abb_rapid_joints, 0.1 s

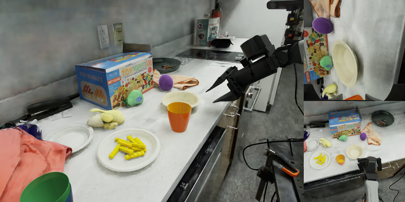R joints -31 92 67 -15 -12 76, 422 -165 82, 75 -20 -63, -62 11 -78, 42. Camera 369 464 373, 37 -81 -45, -92 -39 -4
MoveAbsJ [-31.3,92.0,67.1,-15.4,-12.5,76.4], vmax, fine, tool0;
g_MoveTo 42.2;

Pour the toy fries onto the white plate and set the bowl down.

MoveAbsJ [-31.3,90.2,67.4,-15.5,-12.2,76.6], vmax, fine, tool0;
g_MoveTo 41.9;
